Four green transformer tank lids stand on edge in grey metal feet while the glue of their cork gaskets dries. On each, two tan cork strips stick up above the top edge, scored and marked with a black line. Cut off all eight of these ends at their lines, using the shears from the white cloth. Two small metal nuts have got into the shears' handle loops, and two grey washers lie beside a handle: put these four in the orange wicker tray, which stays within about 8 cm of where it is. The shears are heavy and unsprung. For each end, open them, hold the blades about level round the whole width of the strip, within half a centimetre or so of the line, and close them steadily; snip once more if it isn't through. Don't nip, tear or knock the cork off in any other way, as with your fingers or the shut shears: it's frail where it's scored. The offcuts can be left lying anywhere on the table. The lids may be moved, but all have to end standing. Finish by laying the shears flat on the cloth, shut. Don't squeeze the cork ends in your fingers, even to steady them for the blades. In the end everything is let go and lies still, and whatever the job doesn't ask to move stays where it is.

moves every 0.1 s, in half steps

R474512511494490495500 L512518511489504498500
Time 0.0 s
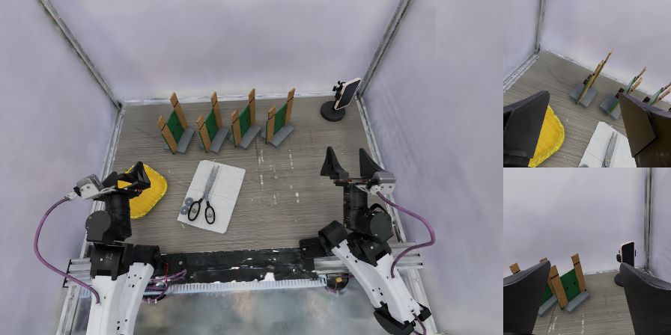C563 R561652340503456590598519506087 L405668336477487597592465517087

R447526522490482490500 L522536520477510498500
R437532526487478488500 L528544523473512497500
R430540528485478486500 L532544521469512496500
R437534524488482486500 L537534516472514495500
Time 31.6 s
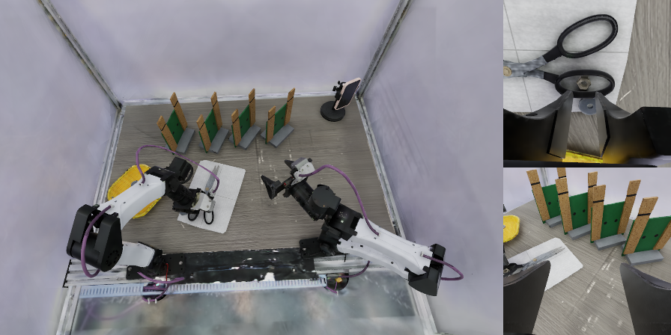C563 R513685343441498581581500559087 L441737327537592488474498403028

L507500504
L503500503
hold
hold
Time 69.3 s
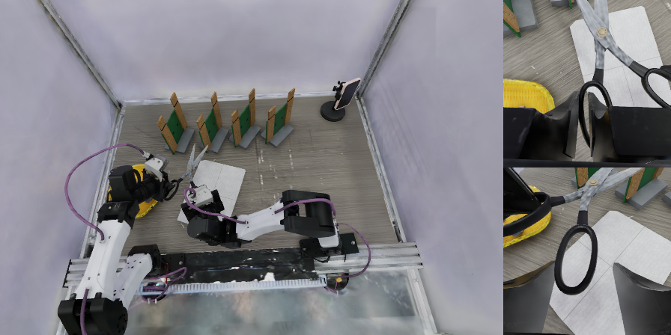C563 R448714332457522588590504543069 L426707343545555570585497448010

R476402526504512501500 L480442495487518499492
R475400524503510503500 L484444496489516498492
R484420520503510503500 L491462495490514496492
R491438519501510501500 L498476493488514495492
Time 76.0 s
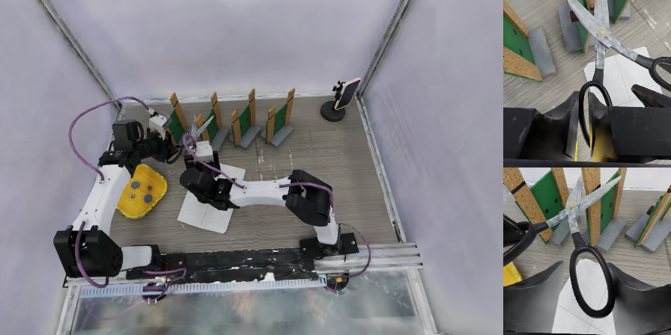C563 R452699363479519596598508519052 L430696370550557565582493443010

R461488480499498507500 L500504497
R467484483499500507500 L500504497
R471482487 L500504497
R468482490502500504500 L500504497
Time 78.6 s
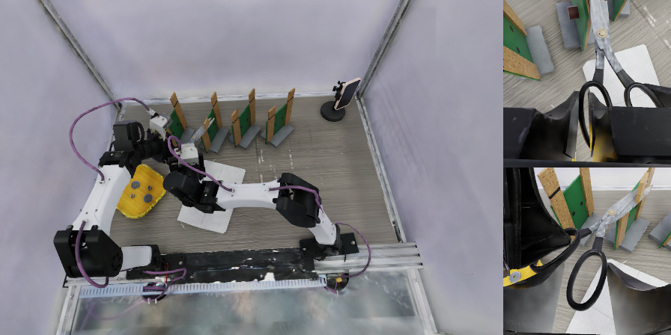C563 R440695359475518595596514523052 L430697369550558564582492443010

R510508501500502494500 L497496503
R509506503
R507504501
R506504500
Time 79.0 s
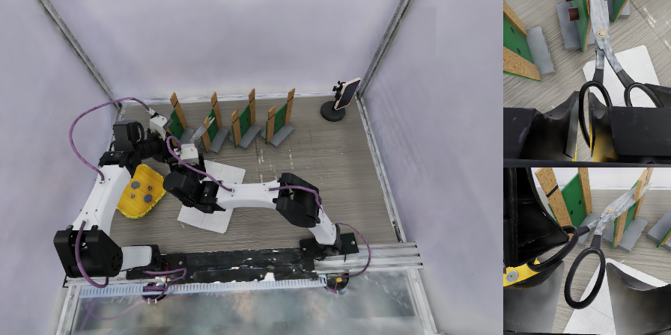C563 R440696359476519595597513522052 L430697369550558564582492443010

R504502501
R504502501
hold
hold
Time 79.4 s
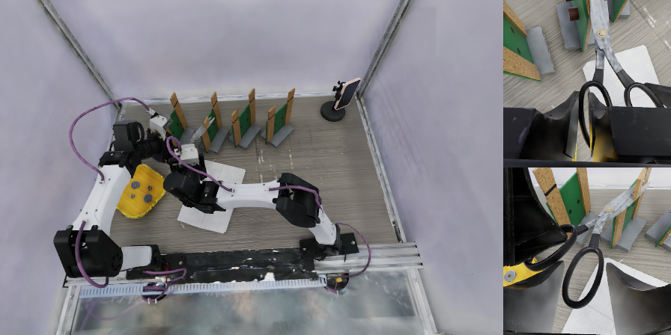C563 R441697359476519595597512522052 L430697369550558564582492443010

hold
R500496500
R500496500
R517496511503502494500 L500494503
R533498520504502487500 L500490506503500500492
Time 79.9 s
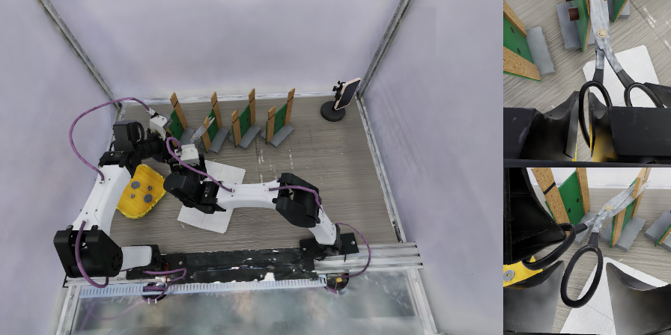C563 R442698359477520595597510522052 L430697369550558564582492443010

R548494525504504487500 L500486511
R555478529505504494500 L501482514506498500492
R552456538504504504500 L504478525506498500492
R547446546505504510500 L507474537507498501492
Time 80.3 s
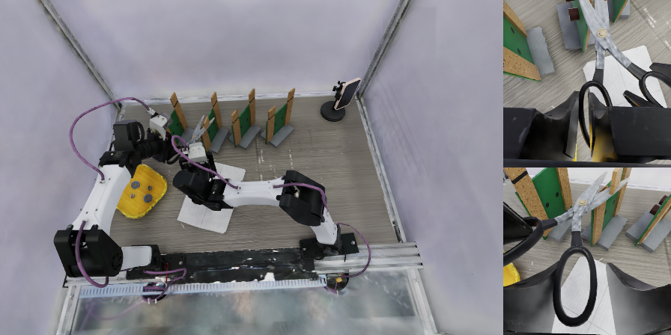C563 R451700364482521596598502518052 L430697370550558564582492443010

R536448561505500513500 L515474557507498501492
R528462570503496511500 L524474574507498501492
R524478574503492508500 L529478587507496501492
R520484573502490507500 L527482591507492501492
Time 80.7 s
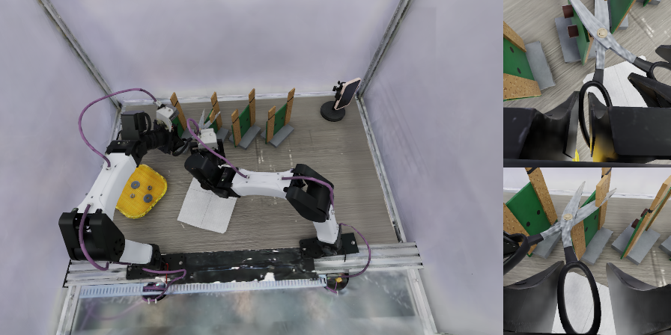C563 R458698375486520597599503514052 L435697379553557563580492440010

R514482559502490507500 L519482580507490501492
R508480551503490508500 L513482572509490503492
R503478541503490508500 L509480563509490503492
R501482534505490507500 L508478559509492503492
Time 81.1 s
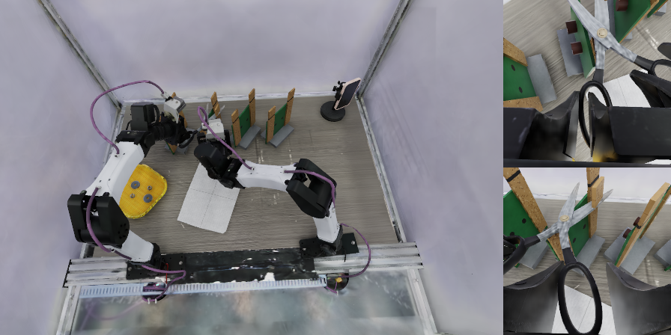C563 R463699384486521597599503513052 L438698387552558563580491441010

R501484531505490507500 L506480552509492503492
R498484526503492506500 L505480545509492503492
R495486520503492506500 L501480540509492503492
R492484517503492506500 L500478535509492503492
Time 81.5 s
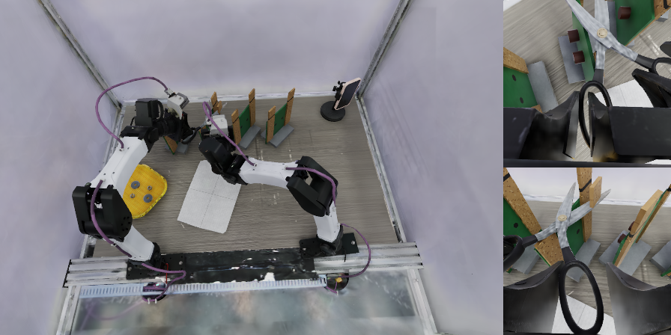C563 R465700388487521597599503513052 L440699391553558563580491441010

R492484517503492506500 L500478535509492503492
R495488517503494506500 L500478535509492503492
R495490517503494506500 L500478535509492503492
R492490514503494506500 L498478531509492503492
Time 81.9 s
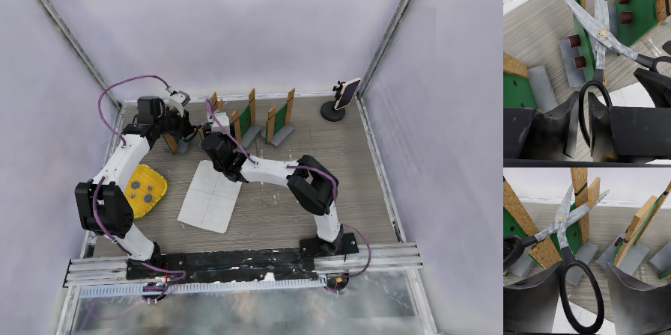C563 R467699390487520597599503512052 L441699393553557563580491441010

R489490509503492506500 L497478527507492504492
R486492506503492506500 L495478523507492504492
R485492502502492504500 L495478520507492504492
R485492502502492504500 L495478517507492504492
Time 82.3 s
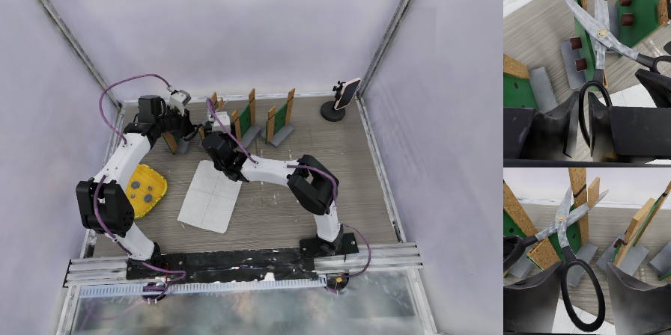C563 R467699391487520597599503513052 L441699394552557563581491441010

R486492503502492504500 L495478517507492504492
R486492503502494504500 L496478516507494501492
R490492502502496504500 L495484512504496501492
R493494502 L496492507
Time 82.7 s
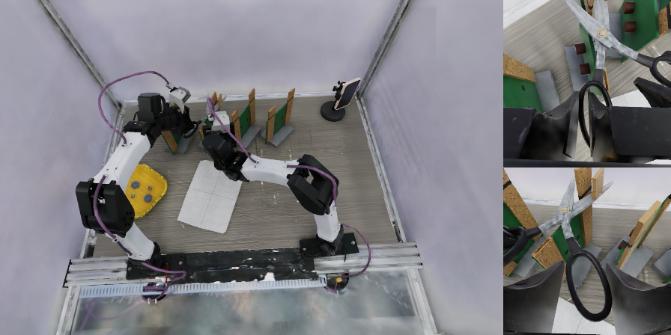C563 R465699391484519597599505515052 L441696396550556566582494443010

R496496502 L497498503
hold
L499504499
L499504499
L499504499
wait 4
R490498490500502506500
R478498480498504511500
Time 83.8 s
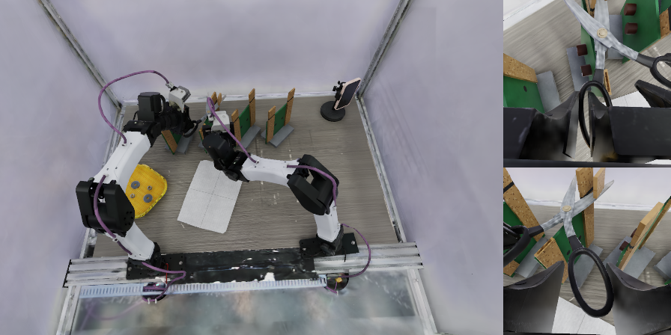C563 R465698391483519597599506516052 L441696397550556566582494443010

R465498476496504513500
R457500476498504511500
R462508476497502506500
R470514480
